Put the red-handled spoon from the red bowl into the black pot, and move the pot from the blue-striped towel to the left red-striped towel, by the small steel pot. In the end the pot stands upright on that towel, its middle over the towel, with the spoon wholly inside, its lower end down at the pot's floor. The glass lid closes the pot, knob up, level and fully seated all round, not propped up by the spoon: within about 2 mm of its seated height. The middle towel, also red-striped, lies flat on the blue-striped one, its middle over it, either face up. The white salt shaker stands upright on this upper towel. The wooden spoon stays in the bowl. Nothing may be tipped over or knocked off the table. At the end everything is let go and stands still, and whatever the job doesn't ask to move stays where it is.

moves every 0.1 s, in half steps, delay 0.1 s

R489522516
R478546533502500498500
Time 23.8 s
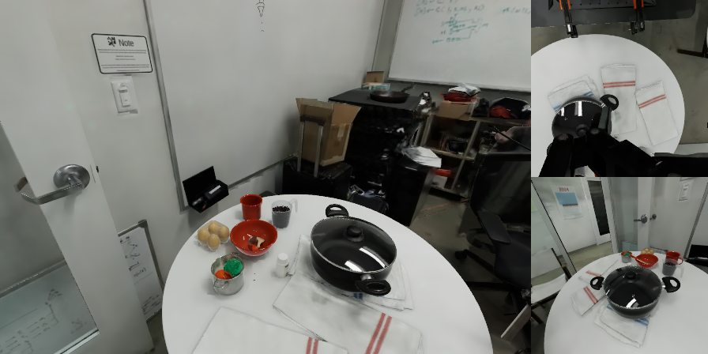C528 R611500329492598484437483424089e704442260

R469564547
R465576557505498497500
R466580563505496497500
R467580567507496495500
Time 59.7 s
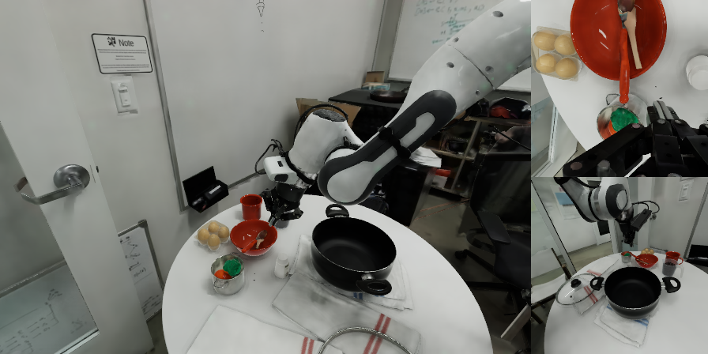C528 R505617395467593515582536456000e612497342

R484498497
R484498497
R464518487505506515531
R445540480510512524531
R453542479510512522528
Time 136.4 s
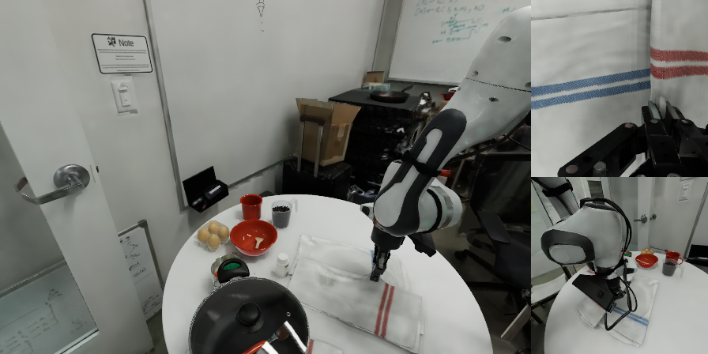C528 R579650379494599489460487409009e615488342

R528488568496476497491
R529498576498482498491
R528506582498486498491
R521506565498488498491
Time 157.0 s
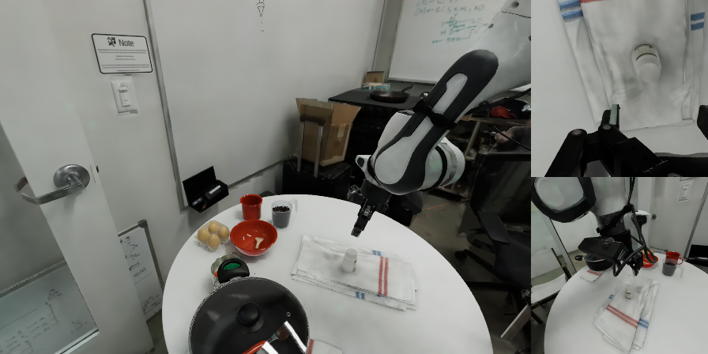C528 R568618393487599510450502413074e617469332

R530482469493500495500
R527490476493502495500
R522488482494502497500
R517486485
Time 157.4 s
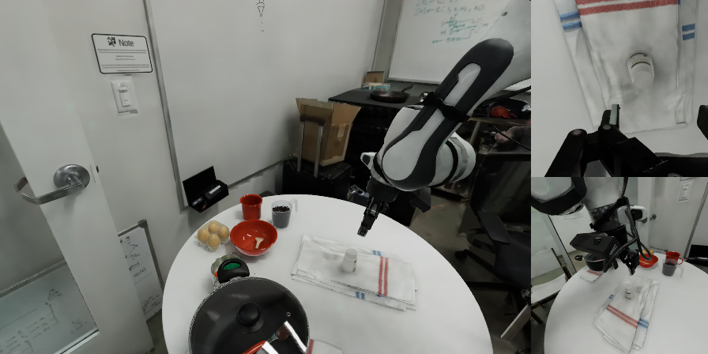C528 R570618391488599509450502413074e619465331

R510484490
R503488492
R501494496
hold
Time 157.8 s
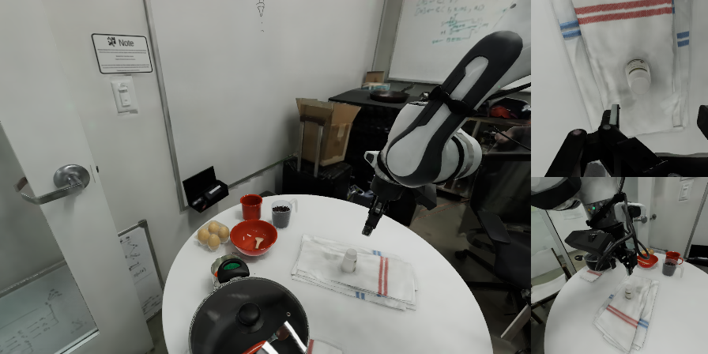C528 R572615390488599507450500413074e620464330

R500504502
R498506502
R497506504
R497506504
R497506504
R497506504
R497506504
R497506504
R497506504
R497504504
R495504503
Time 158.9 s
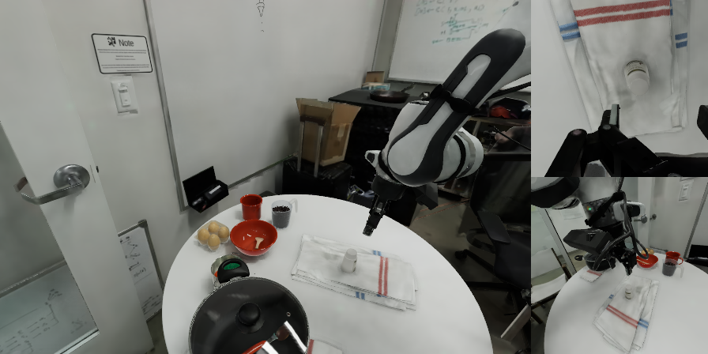C528 R572616389489599507450500413074e620463330

R495502505
R495500505
R495500505
R497500504
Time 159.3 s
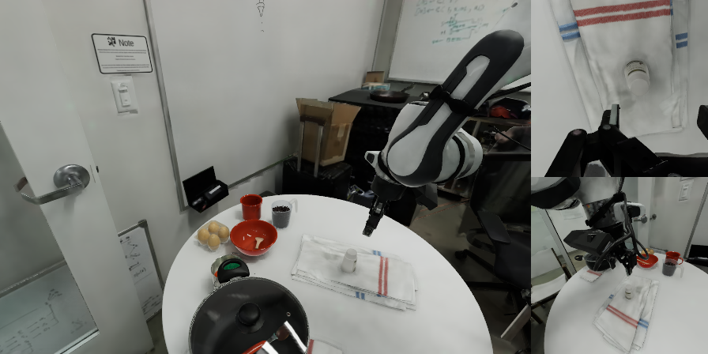C528 R572616390488599507450500414074e620464330

hold
hold
hold
hold
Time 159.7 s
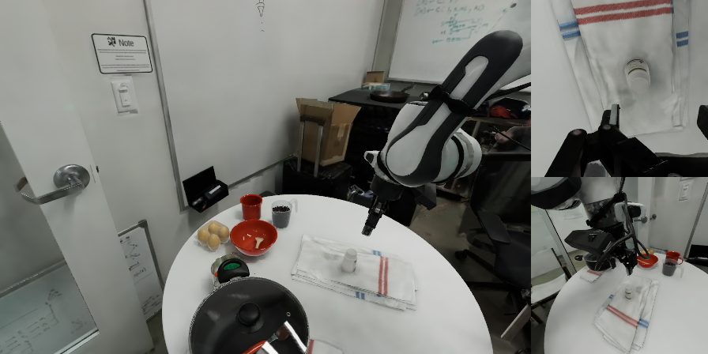C528 R571616390488599507450500414074e619464330

done
